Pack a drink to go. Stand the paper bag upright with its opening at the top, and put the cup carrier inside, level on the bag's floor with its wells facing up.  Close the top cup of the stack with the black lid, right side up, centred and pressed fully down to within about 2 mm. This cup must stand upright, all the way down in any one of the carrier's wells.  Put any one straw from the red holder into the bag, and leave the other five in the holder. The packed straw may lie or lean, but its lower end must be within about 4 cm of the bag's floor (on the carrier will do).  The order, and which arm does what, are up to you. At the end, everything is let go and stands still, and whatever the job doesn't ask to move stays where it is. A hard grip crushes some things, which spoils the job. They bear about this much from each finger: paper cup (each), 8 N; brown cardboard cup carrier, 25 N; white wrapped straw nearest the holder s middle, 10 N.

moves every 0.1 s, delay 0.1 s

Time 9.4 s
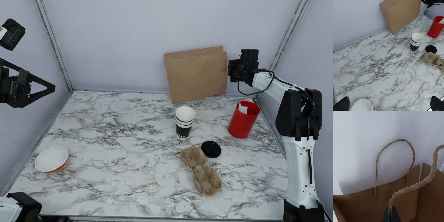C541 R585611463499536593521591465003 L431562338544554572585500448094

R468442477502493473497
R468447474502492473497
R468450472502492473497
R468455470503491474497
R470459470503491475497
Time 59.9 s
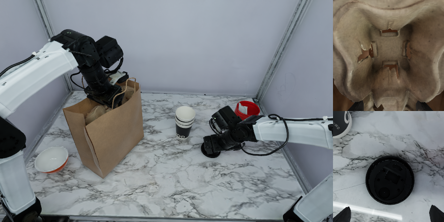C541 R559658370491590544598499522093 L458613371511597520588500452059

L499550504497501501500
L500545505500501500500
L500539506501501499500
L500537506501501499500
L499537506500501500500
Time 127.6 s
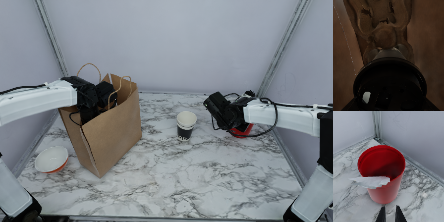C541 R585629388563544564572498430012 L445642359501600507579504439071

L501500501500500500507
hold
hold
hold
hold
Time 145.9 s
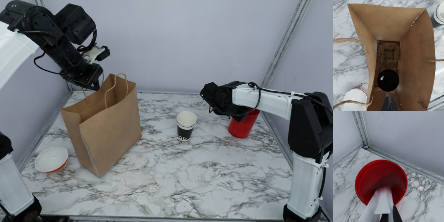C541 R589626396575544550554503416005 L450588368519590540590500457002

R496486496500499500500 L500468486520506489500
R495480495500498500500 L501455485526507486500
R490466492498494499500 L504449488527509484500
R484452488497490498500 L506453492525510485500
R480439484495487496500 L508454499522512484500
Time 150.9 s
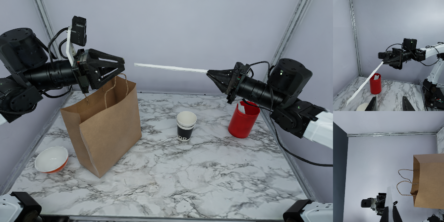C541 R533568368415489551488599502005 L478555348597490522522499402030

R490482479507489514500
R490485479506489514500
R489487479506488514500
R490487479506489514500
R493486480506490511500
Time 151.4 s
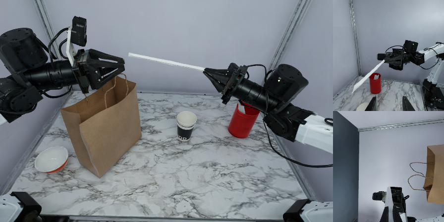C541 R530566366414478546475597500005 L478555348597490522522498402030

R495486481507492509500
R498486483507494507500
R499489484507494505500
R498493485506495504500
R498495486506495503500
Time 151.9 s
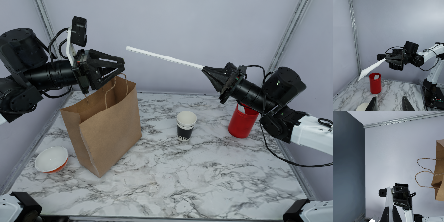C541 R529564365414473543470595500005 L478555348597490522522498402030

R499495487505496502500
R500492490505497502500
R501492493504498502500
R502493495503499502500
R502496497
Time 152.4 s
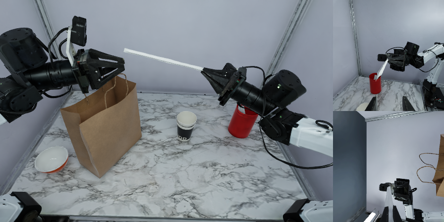C541 R528563362413469538468595503005 L478555348597490522522498402030

R501498499
hold
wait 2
L507498503
L514495507500502500500
L518494510
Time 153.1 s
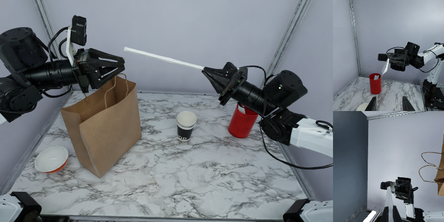C541 R529563361413468537467594504005 L479554348597490521521499402030

L519495511499502500500
L513497507
L510492504500501499483
L507489503500500499483
L507486502500500499489
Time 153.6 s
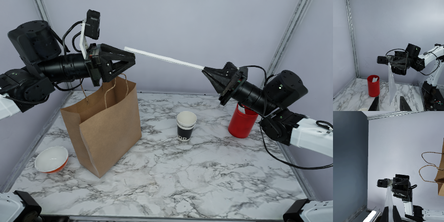C541 R529563361413468537467594504005 L484551352598490519519498402014

L507487502
L505493502
L503499502
L502504503
L502505502
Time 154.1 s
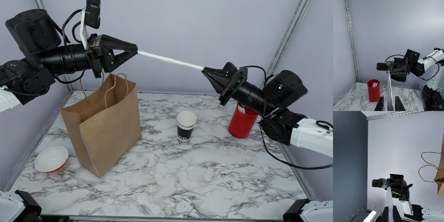C541 R528563361413469537468595503005 L486547352598489518518499402013

L502504502
L502504502
L502503502
L501503501
L501503501
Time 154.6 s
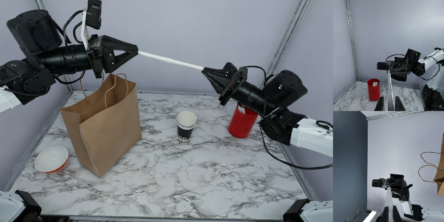C541 R528563361413469537468595503005 L486547352598490519519498402013

hold
hold
L500501500500500500494
L500501500500500500494
hold
hold
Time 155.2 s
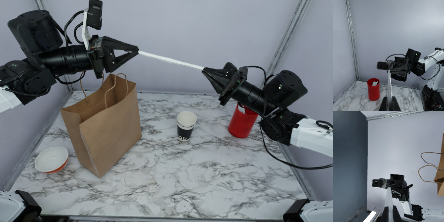C541 R528563361413469538468595503005 L486548352598490519519498402005

hold
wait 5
R500500500500500500525
R500500500500500500525
R500499500500500500516
hold
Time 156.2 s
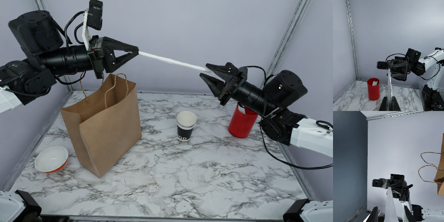C541 R528563361413469538468595503029 L486548352598490519519497402005

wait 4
R509503492
R517506484
R531512484500505500500 L492496503499495503500
R541520490499509499500 L484493506497490506500
R538523500498510499500 L481491507496488507500
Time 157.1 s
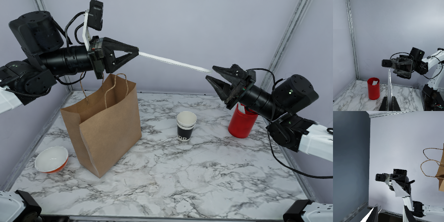C541 R535562354414466537466594506029 L486549353597493521521495402005

R538527509497512498500 L476483505497487507500
R537531513496513498500 L472482505498485508500
R542533514496514498500 L469485507497483509500
R531525510497511498500 L476489504498487507500
R518518507497506499500 L472491506496485509500
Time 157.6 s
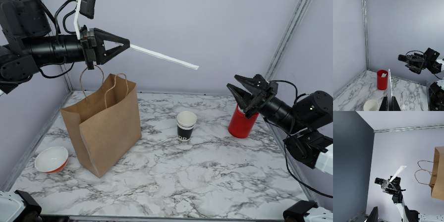C541 R551568357421466552468594512029 L479544356593502536536493407005

R505514505497502499500 L467490508494482511500
R501516507496501498500 L459485511494477513500
R501516507496501498500 L457488514493475515500
R501515507496502498500 L458501516490475517500
R501514506497501499500 L458510517487474518500
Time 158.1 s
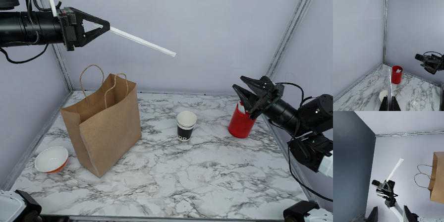C541 R552569356422467552468594512029 L467535358582512557558494418005

R501510506 L456517513486474518500
R501505504 L454518507486474518500
L454523499485475519500
R501496498 L454526493485476519500
R501495498 L468542495481482519500
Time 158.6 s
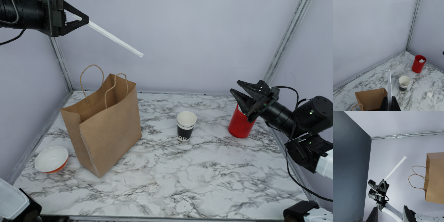C541 R552573358421470554469595509029 L454535362558531575580497440005

R501496498 L481557498478489518500
R501497499 L491555501479494515500
R500498499 L497554503480497513500
L500547504482498512500
L502544505483499510500
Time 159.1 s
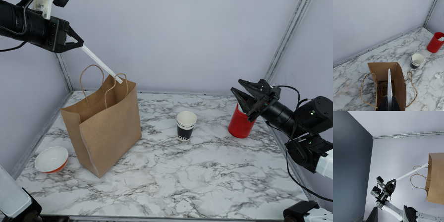C541 R552572358422468554469594510029 L450552363543557570586500448005

L504544507484500510500
L506547508483500510500
L505542507485500509500
L507542510486500509500
L508543512486500509500
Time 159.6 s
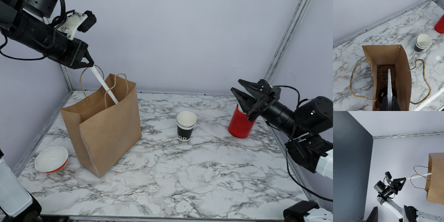C541 R552572358422468554469594510029 L452568366535573558586500449005

L508540511488500508500
L510540514489500508500
L511540516489500508500
L512531516492500506500
L514533519492500507500
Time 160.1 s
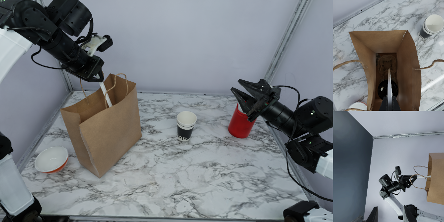C541 R552572358422468554469594510029 L455583372526585546586502449005

L514535520493500507500
L511528515494500506500
L511526516495500506500
L510522515496500505500
L511520515496500505500
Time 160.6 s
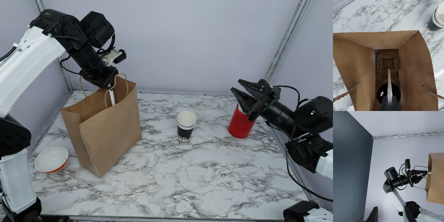C541 R552572358422468554469594510029 L459596378518591538586505449005

L508511511498500503500
L507505509500500502500
L505503506500500502500
L505502506500500502500
L505504506
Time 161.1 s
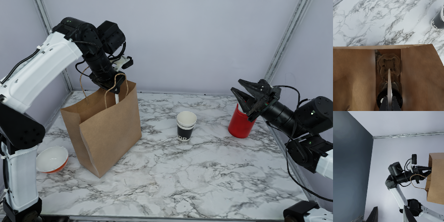C541 R552572358422468553469594510029 L462600383515592536586507449005

L504506504498500503500
L503505503498500503500
L503504503498500503500
L502506501497500503500
L500504498497500503500
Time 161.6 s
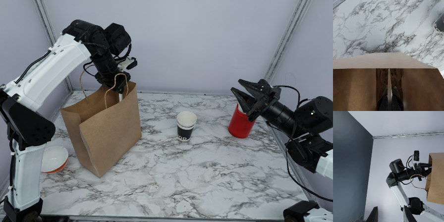C541 R552572358422468554469594510029 L464603386513593535586508449005

L499502496498500502500
L498499494
L498498494
L498498494
L497498494
L498498494
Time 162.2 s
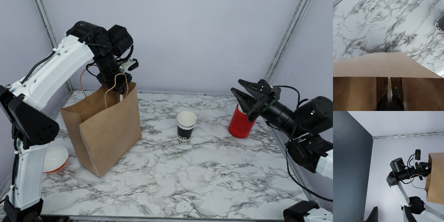C541 R552572358422468554469594510029 L464604386511593534585508449005

L498498496
L498497497
L499497499
L500496500
L500496500
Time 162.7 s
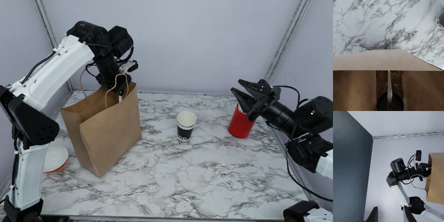C541 R552572358422468554469594510029 L464605385510594533585509448005

L500497500
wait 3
L500503500
L500507500499500500500
L500507500
L501505501
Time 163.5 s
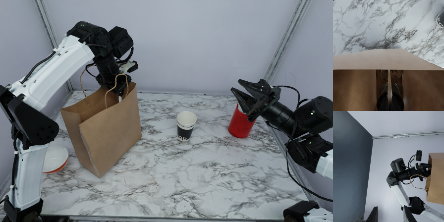C541 R552572358422468554469594510029 L463606385509595531585509448005

L501503502502500497500
L501501502502500497500
L502501502502500496500
L503502503502500496500
L502504502501500497500
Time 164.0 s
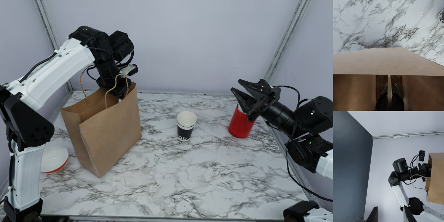C541 R552572358422468554469594510029 L463609384509595531585509448005

L503504502501500497500
L503504503501500497500
L503503502501500497500
L502503501501500497500
L502504501501500497500
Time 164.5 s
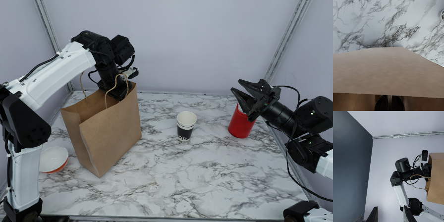C541 R552572358422468554469594510029 L463612385509595531585509449005

L502503501501500497500
L503500501502500496500
L503499501501500497500
L502499501
hold
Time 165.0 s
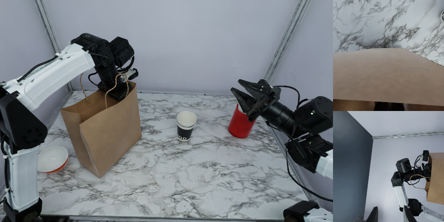C541 R552572358422468554469594510029 L463613385510594532586508449005

hold
L502500501
L502500500
hold
hold
hold
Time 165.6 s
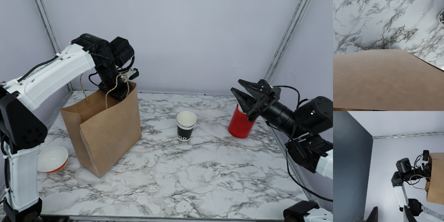C541 R552572358422468554469594510029 L464613385511594531585507448005

L499499499501500500511
L499499499501500500511
L499499500500500500507
hold
hold
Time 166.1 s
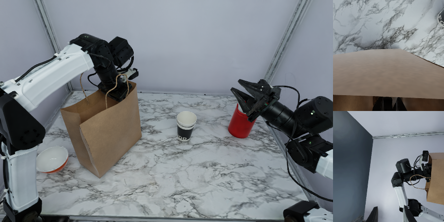C541 R552572358422468554469594510029 L464612384512594532585507448016

hold
hold
hold
L499493502500497500500
L497486503500494500500
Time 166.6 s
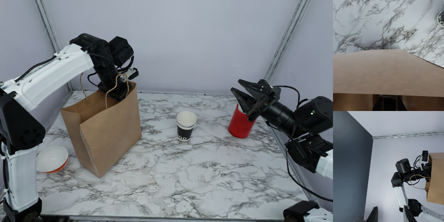C541 R552572358422468554469594510029 L464611384512594533586507449016

L493478501500491500500
L489477497499489501500
L481474486500491500500
L476470477503493499500
L472464468506496496500
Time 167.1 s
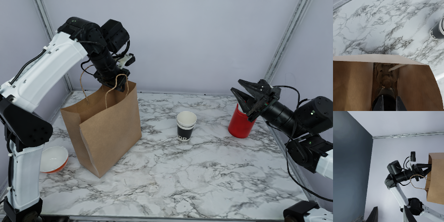C541 R552572358422468554469594510029 L463599384515591538589504455016

L470450462511497493500
L470442460514498490500
L473443463515499489500
L483468478509499494500
L493491492503499498500
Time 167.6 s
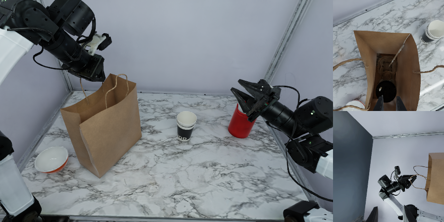C541 R552572358422468554469594510029 L452575367527579554590500456016

L500508504
L502514508496499502500
L502514508496499502500
L503514507496499502500
L502512507497499502500
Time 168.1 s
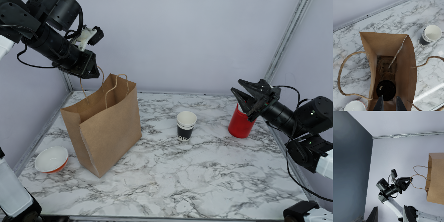C541 R552572358422468554469594510029 L452576367527580554590500456016

L501507505
L500501503
L500497502
L500497501
L500497501
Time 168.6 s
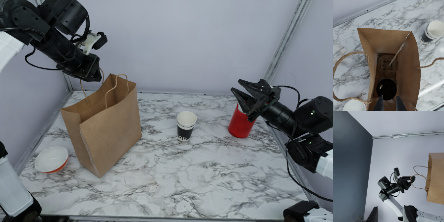C541 R552572358422468554469594510029 L452578368525581552590500457016

L500497500
L500498500
L500498499
L500498499
hold
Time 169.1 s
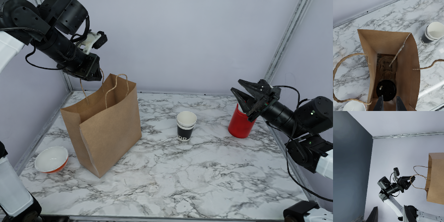C541 R552572358422468554469594510029 L453578369525581553590500457016

L499498499
hold
hold
hold
hold
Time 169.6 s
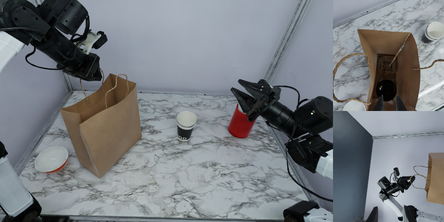C541 R552572358422468554469594510029 L453578369525581553590500457016

hold
hold
hold
hold
hold
